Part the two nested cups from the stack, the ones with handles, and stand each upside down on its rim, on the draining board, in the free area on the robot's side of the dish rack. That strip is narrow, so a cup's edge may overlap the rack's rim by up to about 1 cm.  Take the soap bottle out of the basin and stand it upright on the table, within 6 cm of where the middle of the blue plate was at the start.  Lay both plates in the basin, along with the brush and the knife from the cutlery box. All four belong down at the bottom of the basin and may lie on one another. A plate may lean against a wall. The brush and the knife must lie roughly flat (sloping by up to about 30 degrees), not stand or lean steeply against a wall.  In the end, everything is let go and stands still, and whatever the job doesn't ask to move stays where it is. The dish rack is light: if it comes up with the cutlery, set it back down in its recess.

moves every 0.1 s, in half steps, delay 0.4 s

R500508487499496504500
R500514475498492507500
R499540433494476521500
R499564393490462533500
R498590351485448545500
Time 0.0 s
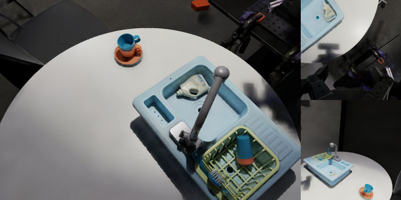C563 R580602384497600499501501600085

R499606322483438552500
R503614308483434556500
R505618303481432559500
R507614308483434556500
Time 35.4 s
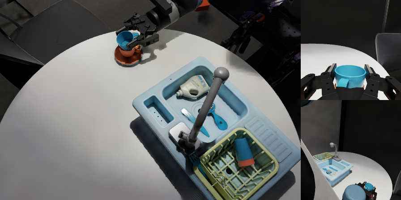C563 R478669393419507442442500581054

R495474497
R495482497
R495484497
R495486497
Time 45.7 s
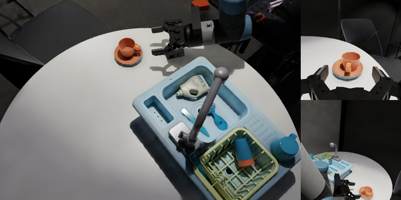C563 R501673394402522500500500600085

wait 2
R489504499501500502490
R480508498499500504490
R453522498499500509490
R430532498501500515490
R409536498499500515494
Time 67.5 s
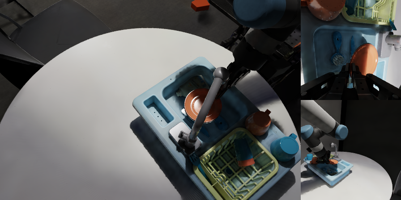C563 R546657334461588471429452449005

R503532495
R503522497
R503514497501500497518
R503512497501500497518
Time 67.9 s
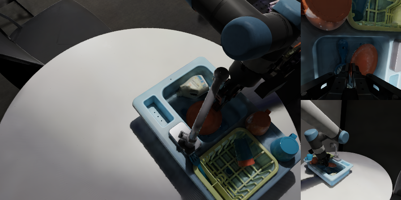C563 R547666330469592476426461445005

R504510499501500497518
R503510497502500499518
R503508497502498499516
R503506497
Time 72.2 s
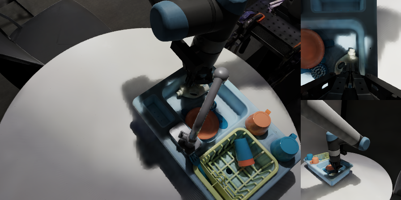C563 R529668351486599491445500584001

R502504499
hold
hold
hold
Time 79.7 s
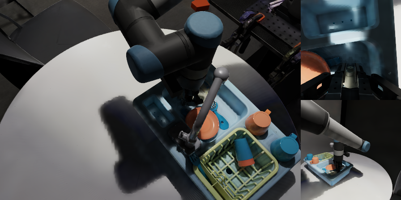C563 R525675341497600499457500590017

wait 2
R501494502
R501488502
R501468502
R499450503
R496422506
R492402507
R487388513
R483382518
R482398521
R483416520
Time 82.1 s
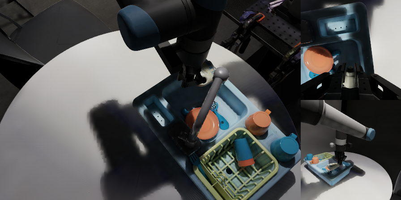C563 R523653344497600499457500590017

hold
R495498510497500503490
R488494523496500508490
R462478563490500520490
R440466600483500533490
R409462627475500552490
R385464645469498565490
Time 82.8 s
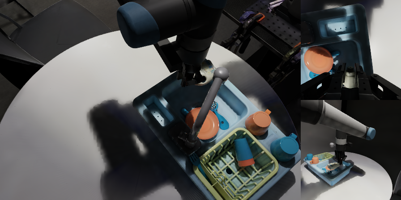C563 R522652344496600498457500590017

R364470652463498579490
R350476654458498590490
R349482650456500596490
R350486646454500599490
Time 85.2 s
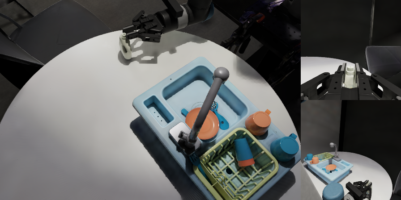C563 R482663393411490455455499589017

R502500499500500500524
R500498500500500500509
hold
hold
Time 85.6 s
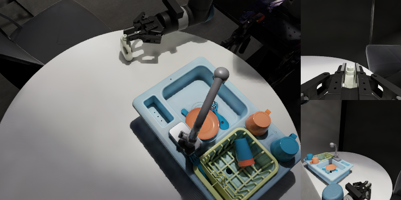C563 R483664393411491455455500589032

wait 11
R508498504
R518498509
R541488522
R566478533
R578454538
R583434540
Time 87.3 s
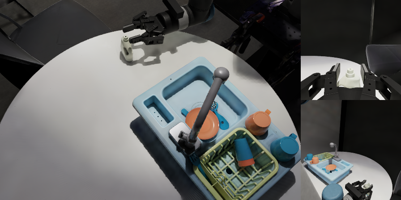C563 R483664393411491455455500589041

R570430534
R557434526
R539454517
R525472511
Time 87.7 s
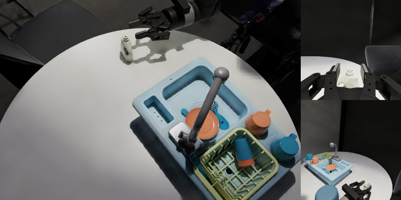C563 R489661397411491455455500589041

R515486506
R509494503
R506500500
R504502501
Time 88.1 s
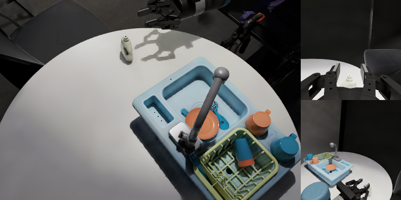C563 R496653400411491455455500589041

R504504501
R502504499
R502502499
hold
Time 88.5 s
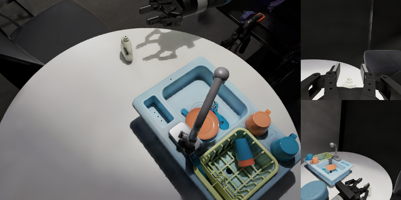C563 R497651401411491455455500589041

hold
hold
hold
hold
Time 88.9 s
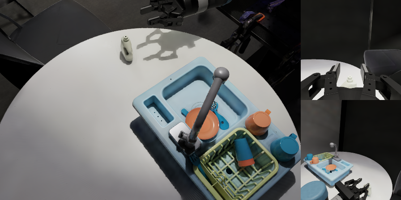C563 R497652401411491455455500589041

hold
hold
hold
hold
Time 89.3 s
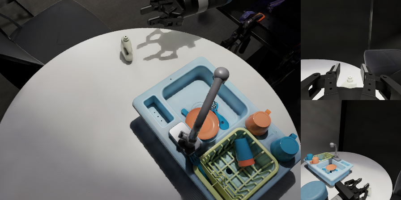C563 R497652401411491455455500589041

hold
hold
hold
hold
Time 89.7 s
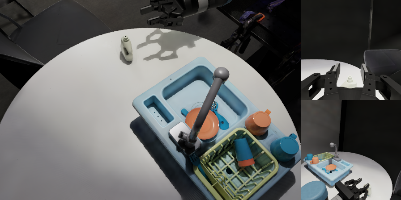C563 R497652401411491455455500589041

done
